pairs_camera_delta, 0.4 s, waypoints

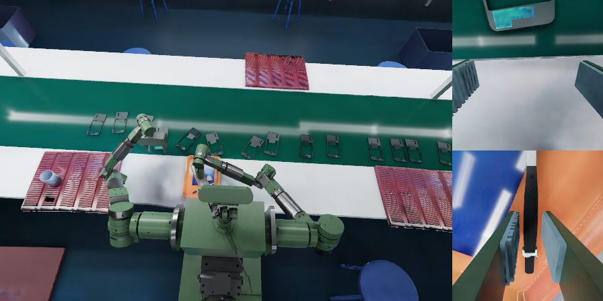R -125 199 1300, -2 50 86, 45 78 -44, 20. L -385 -4 1361, 0 50 87, 100 7 -4, 86. Camera 1247, 2 -50 -87

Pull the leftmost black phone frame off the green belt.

R: position x=+1 y=-6 z=-9 rotation rx=+0.0 ry=-0.1 rz=-0.2 grip=+6 | L: position x=+0 y=-1 z=+0 rotation rx=+0.1 ry=+0.0 rz=+0.0
